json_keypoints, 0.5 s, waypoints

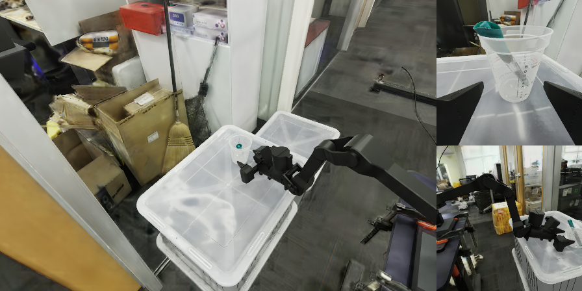R 593 -156 46, 93 -25 -26, -26 -97 0, 86. Camera 306 399 729, 44 -56 -70, -82 -57 -5
{"arm": {"points": [481.0, -126.2, 76.7, 606.8, -105.5, 45.8, 579.2, -207.5, 46.0]}}

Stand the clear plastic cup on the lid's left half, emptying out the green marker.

{"arm": {"points": [516.1, -137.4, 69.9, 641.6, -119.2, 40.2, 614.9, -217.0, 40.4]}}
